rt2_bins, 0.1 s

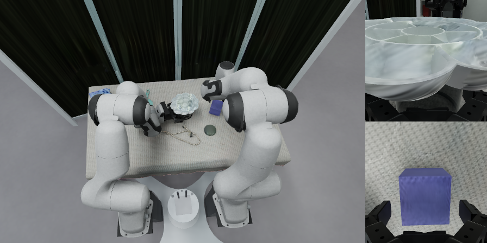R 535 -257 91, -2 1 -100, -39 -92 0, 85. L 529 -57 47, 29 -93 -21, -95 -30 1, 85. Camera -130 -4 1166, 46 -2 -89, -8 -100 -2

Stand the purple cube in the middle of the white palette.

0 128 128 123 128 128 128 0 127 131 129 128 128 128 0
